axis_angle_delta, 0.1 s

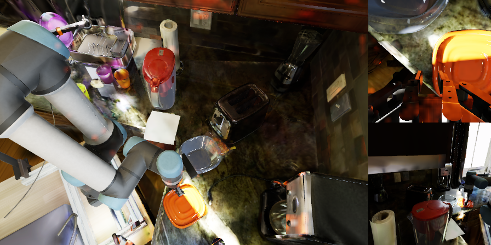R 265 -191 58, 0 1 -100, 0 -100 -1, 26. Camera 195 -385 962, 25 41 -88, 85 -53 0

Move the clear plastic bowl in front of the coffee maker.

position: 2.3 1.6 5.9; rotation: -0.89 -0.06 -0.45 2.2; gripper: 3.6
